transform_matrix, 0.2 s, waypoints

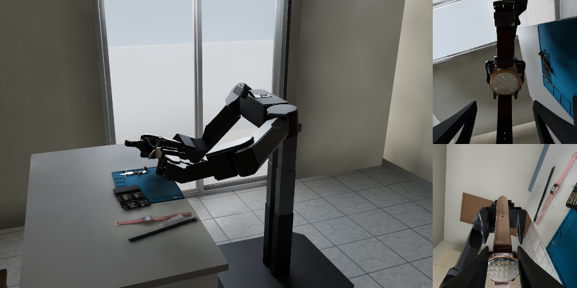R 601 5 156, 1 100 9, 26 8 -96, 35. L 573 77 155, 0 -100 -8, 26 8 -96, 66. Base. Camera 901 1685 805, -30 -89 -34, -95 32 0
right matrix: 0.965 0.262 0.011 0.601 -0.034 0.083 0.996 0.005 0.260 -0.961 0.089 0.156; gripper: 0.035
left matrix: -0.966 0.259 0.001 0.573 0.019 0.077 -0.997 0.077 -0.259 -0.963 -0.079 0.155; gripper: 0.066
base: 0.000 0.000 0.000

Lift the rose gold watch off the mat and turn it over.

right matrix: 0.965 0.262 0.011 0.601 -0.034 0.083 0.996 0.005 0.260 -0.962 0.089 0.156; gripper: 0.029
left matrix: -0.966 0.259 0.002 0.573 0.019 0.077 -0.997 0.077 -0.259 -0.963 -0.079 0.155
